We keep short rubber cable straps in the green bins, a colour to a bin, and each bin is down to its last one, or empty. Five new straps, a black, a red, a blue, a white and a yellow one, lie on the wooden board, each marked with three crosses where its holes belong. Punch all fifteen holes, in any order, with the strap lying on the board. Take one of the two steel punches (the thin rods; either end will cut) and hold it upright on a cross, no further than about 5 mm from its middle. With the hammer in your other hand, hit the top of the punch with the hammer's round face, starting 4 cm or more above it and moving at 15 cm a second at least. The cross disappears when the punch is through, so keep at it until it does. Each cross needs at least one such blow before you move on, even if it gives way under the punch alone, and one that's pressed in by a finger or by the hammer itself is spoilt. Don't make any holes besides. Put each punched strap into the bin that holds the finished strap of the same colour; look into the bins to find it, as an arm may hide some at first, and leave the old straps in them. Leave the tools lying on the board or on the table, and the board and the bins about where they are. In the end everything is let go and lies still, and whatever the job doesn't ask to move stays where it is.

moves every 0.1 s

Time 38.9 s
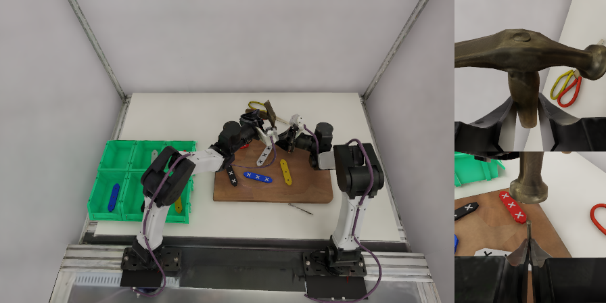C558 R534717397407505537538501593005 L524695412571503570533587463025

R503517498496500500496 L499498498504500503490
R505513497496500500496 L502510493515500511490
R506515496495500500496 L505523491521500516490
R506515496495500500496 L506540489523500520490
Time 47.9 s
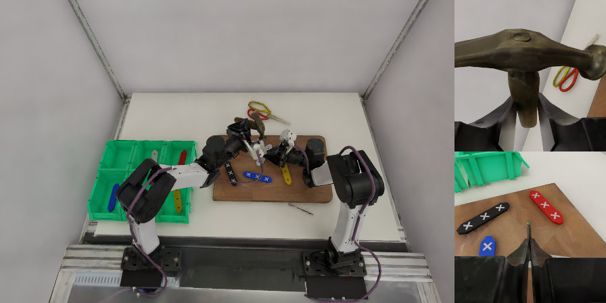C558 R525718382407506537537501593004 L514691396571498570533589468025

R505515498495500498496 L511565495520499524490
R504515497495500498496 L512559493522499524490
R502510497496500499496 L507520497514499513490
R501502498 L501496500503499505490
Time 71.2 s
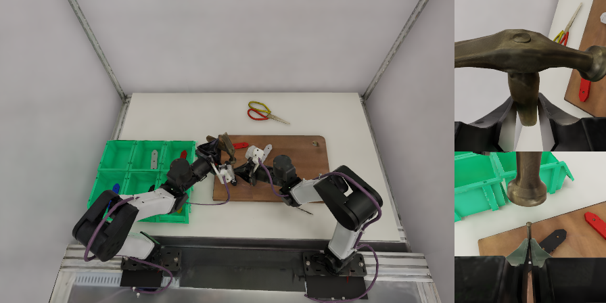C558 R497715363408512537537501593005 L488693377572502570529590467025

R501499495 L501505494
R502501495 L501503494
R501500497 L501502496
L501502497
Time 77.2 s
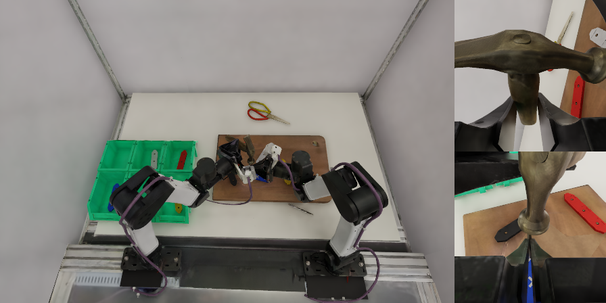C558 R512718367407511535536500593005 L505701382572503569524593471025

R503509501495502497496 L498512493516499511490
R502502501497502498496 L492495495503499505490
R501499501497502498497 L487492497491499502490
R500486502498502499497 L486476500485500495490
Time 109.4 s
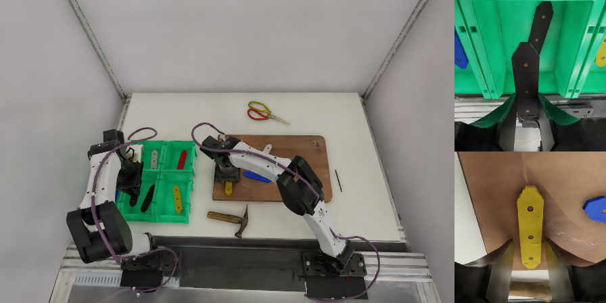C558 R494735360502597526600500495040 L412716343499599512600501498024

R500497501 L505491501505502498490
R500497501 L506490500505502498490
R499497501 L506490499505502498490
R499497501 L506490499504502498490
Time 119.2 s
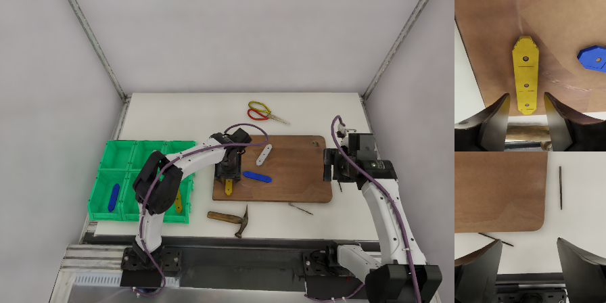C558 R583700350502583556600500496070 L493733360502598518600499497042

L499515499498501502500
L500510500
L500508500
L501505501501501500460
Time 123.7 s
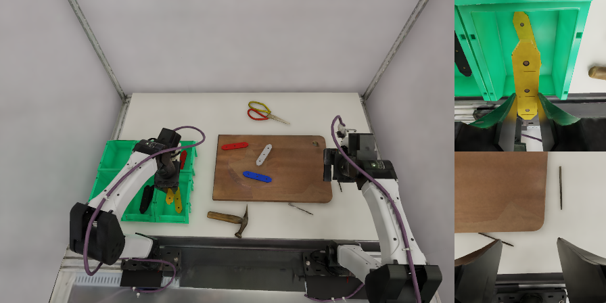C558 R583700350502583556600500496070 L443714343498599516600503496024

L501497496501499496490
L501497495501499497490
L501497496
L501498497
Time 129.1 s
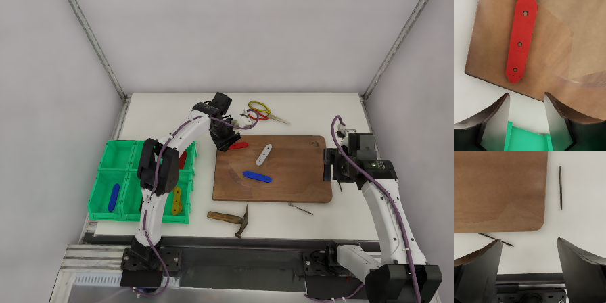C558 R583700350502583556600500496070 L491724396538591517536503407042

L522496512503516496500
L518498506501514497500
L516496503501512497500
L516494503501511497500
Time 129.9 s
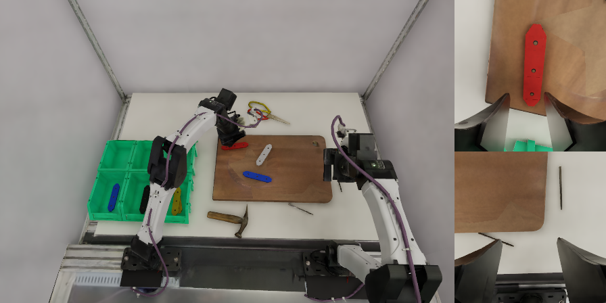C558 R583700350502583556600500496070 L496727402542590514521506402042

L514494499500508498500
L512493497500507498500
L509494493499506498500
L508493494499505498500
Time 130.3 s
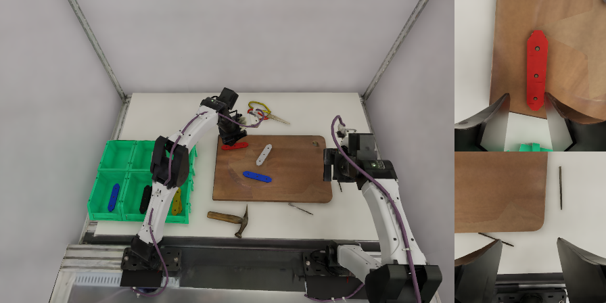C558 R583700350502583556600500496070 L498727403542590514518506402042

L508493495499504497500
L508493495499504497500
L507493496500504498500
L506495497500503498500
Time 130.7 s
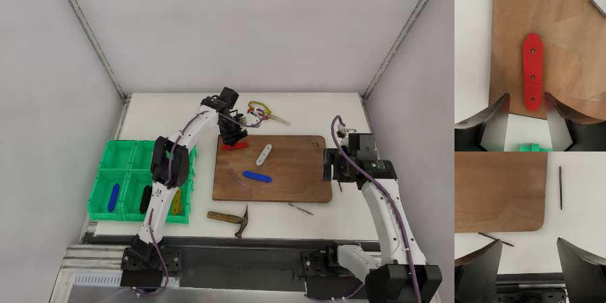C558 R583700350502583556600500496070 L499726402544589512515506401042

L503497498
hold
hold
L498499501
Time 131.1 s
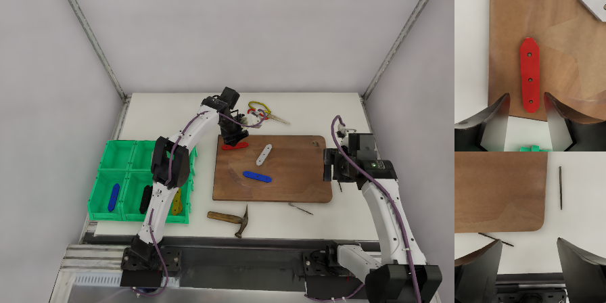C558 R583700350502583556600500496070 L500725401545589511514505401042

L498500501
L498500501
L498500501
L498500501
L498500501
L498500501
hold
L498511499499499502500
L497522498497499503500
L496529496496499503500
L495534497495499504500
L496533497495499504500
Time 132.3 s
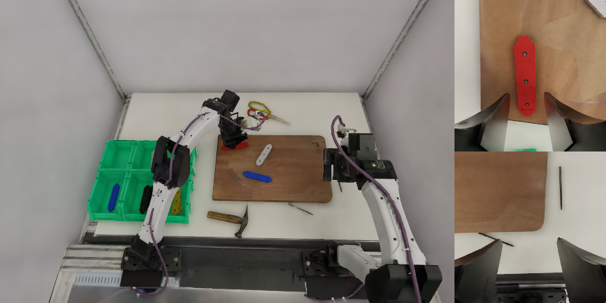C558 R583700350502583556600500496070 L499729400544590509514503401042

L497529499496499503500
L498521500498499502500
L498514501
L499511501500499501460
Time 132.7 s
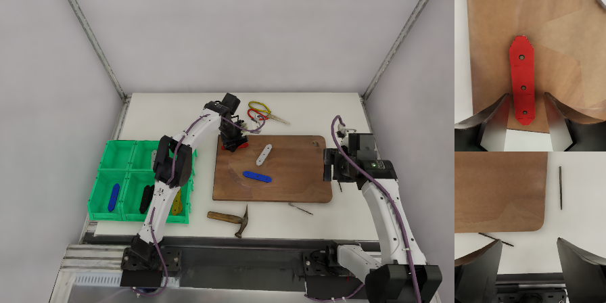C558 R583700350502583556600500496070 L499733400542590506514500401036

L499510501499499501460
L499509500499499502470
L499509500499499502477
L499508500499499502477
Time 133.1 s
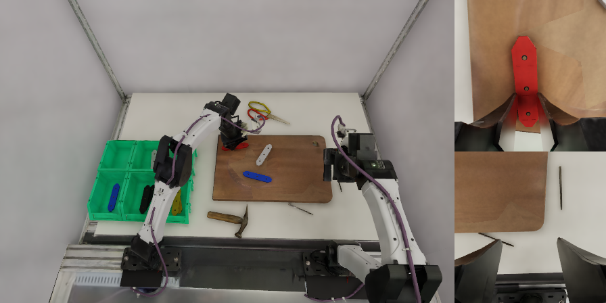C558 R583700350502583556600500496070 L499734400542590506514501401024

L498508501499499501477
L498499502501499500490
L500490503503499499490
L501478503505500498490
L502466505507500497490
L502454506510499496490
L502443506512499494490
L496432504511493495490
L489426502509487495490
L480432498505480496490
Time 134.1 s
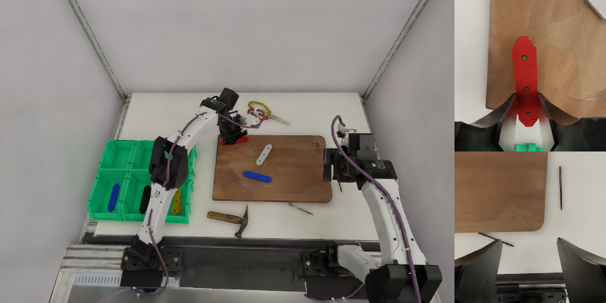C558 R583700350502583556600500496070 L499723401544589514519506402024

L473442493502475498490
L465453489499471499490
L460460488497469500490
L459463487497468499490
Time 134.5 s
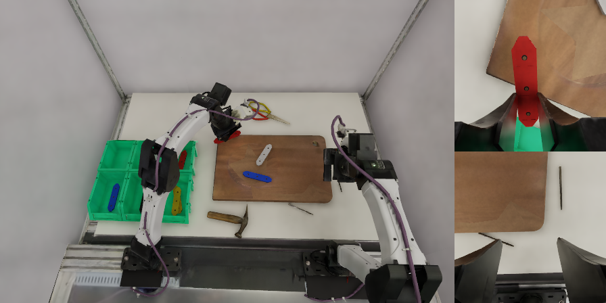C558 R583700350502583556600500496070 L491715399539589522542505409024

L460464488498468499490
L459467486498468499490
L460468487499469499490
L459472486499469499490
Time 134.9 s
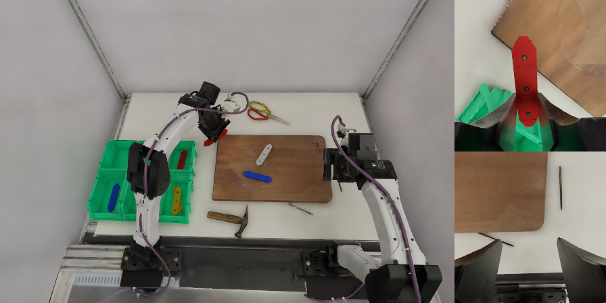C558 R583700350502583556600500496070 L480711396530591528565501424024

L458474486500469500490
L458477486500468500490
L459478487500468500490
L459478488500468499490
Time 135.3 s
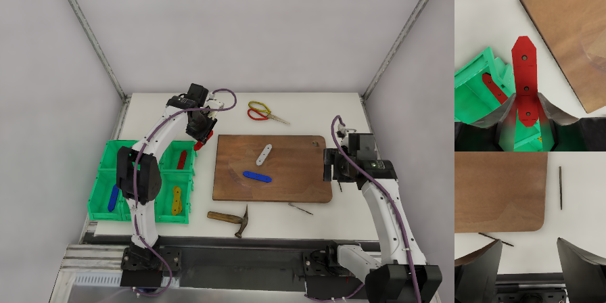C558 R583700350502583556600500496070 L469710393521593531582500443024

L459479488500468499490
L458480486500469500490
L458481484499469500490
L461483484499470501490
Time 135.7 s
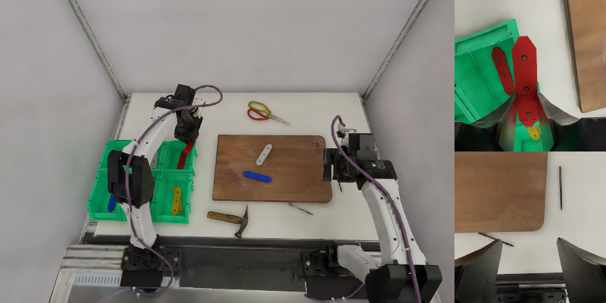C558 R583700350502583556600500496070 L458710391512594532595499468024

L465484485500473501490
L470486486500477501490
L477490487501484501490
L483492489502489500490
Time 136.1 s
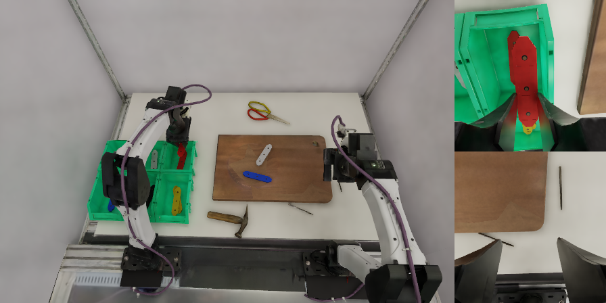C558 R583700350502583556600500496070 L450710388504595531599499489024

L487493491503493500490
L490492495505495500490
L492490500507496500490
L492489502507497500490
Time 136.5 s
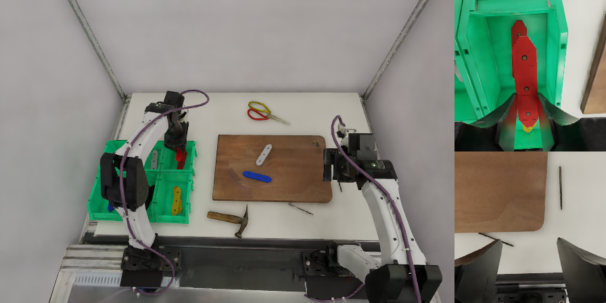C558 R583700350502583556600500496070 L447714385502596527600499493024

L492488502507497500490
L492487503507497500490
L493486502507497500490
L495483502507498500490
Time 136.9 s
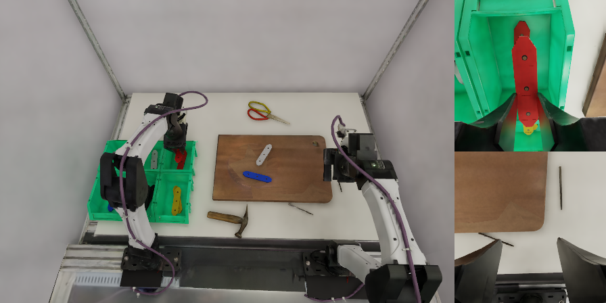C558 R583700350502583556600500496070 L446716385502596528600499494024

L496482502507498500490
L496481502507498500490
L495481502507498500490
L496483502506498500490
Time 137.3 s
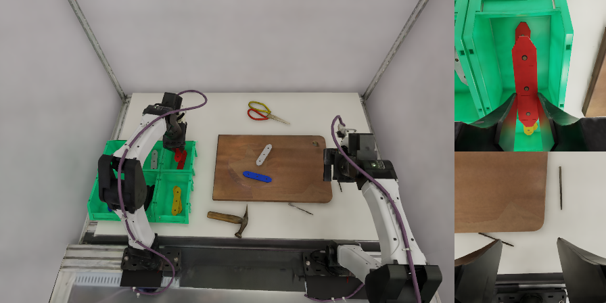C558 R583700350502583556600500496070 L446713385502595531600499495024

L497488502504498500490
L498497501
L500503500
L500504500
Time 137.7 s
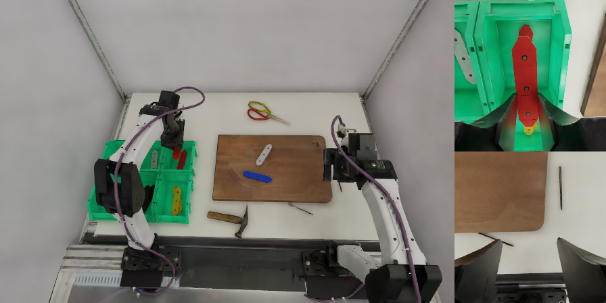C558 R583700350502583556600500496070 L445710385502594534600500496024

L500504500
L500504500
L500504500
L500504500
L500504500
L501504500
L501503500
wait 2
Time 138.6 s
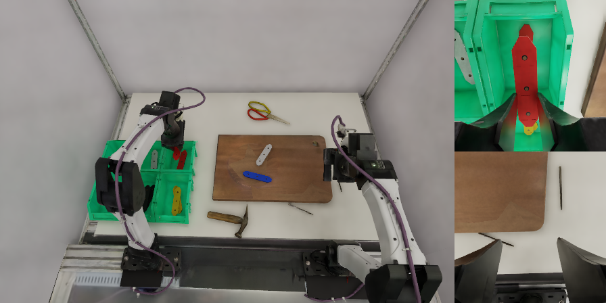C558 R583700350502583556600500496070 L445711385501594533600500497024

hold
hold
L501513499
L501527498
L501541496
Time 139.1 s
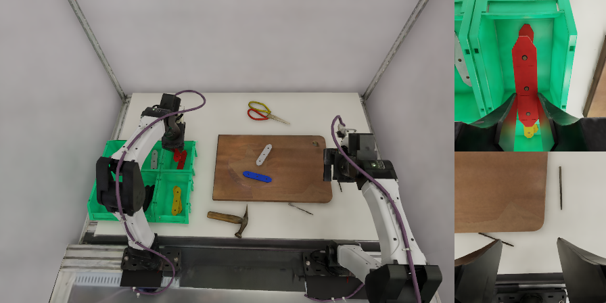C558 R583700350502583556600500496070 L445714385501594533600500496024

L502545496
L503540502503501499490
L504536505505501499490
L504529507505501499490
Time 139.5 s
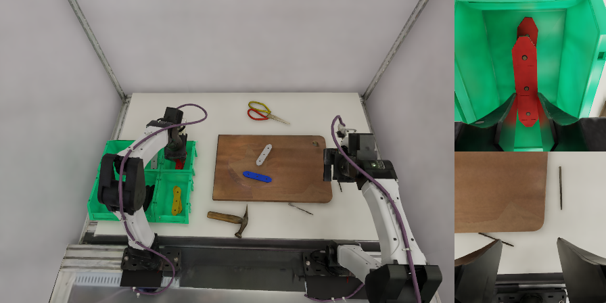C558 R583700350502583556600500496070 L445729381501595530600500497024

L504523506504501499490
L503512507504501499490
L503506506503501499490
L503502503502501499514
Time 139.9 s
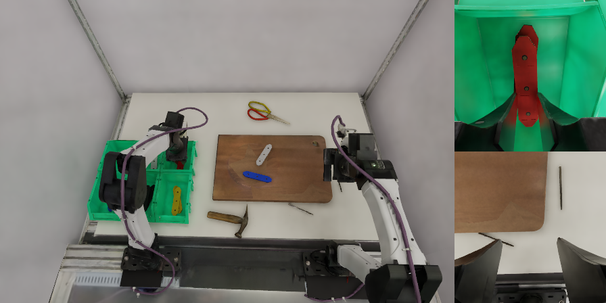C558 R583700350502583556600500496070 L445733383501594533600500496024

L503502502502501500513
L502502500501501500512
L502502499
L500502498
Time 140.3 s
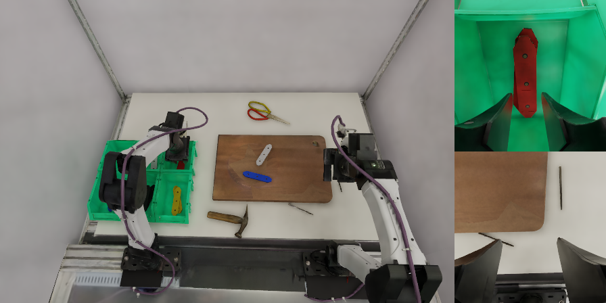C558 R583700350502583556600500496070 L445733383502594534600500496036

hold
hold
L500484500
L500469500
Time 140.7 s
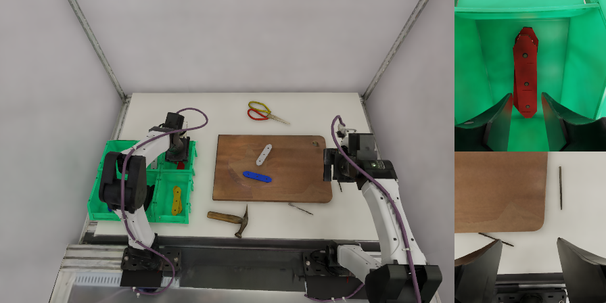C558 R583700350502583556600500496070 L445734383502594534600500496036

L504448499
L509429501
L519431498502508500500
L528445490501515501500
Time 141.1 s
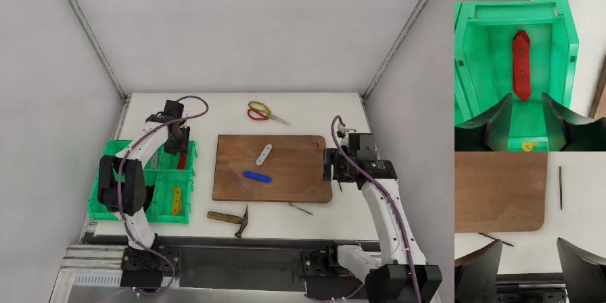C558 R583700350502583556600500496070 L447721386502594535600499495036

L534468481498522503507
L536482479496527504507
L536486483498529504505
L537487488500530503500
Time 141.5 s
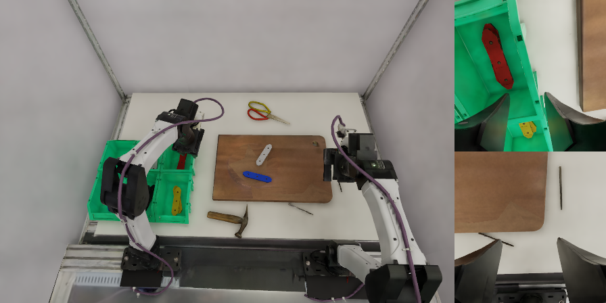C558 R583700350502583556600500496070 L459715381507594532596503471043

L539490490500530502500
L540493490499530502500
L541495491499531502500
L540498490499531503500
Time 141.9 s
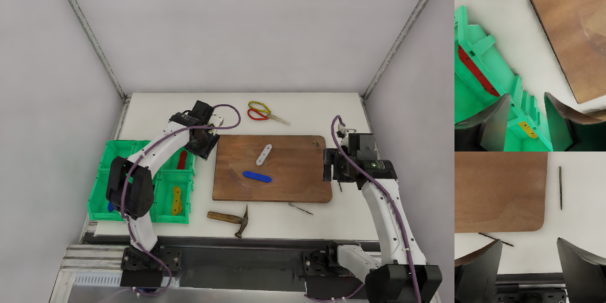C558 R583700350502583556600500496070 L469715378512594531586505450043

L540500489499531503500
L540501489499531503500
L540501490499531502500
L540502491499531502500
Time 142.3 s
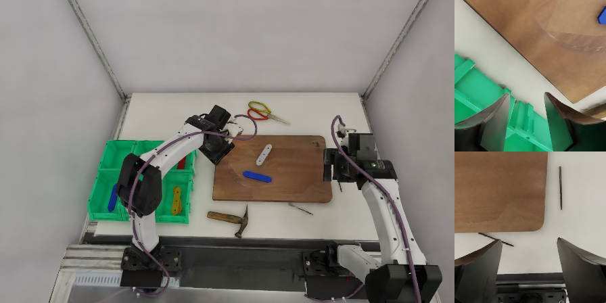C558 R583700350502583556600500496070 L482717375518595525566508426043

L540502490498531502500
L540502490498532502500
L540503489498532502500
L540503488498532502500
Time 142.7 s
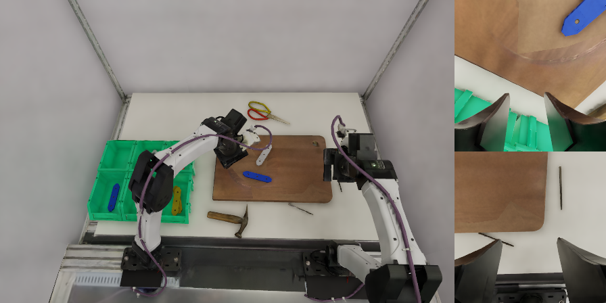C558 R583700350502583556600500496070 L493720373521596519543509410043

L539503487498532502500
L540503486498532502500
L539503486498532502500
L539503485498532503500
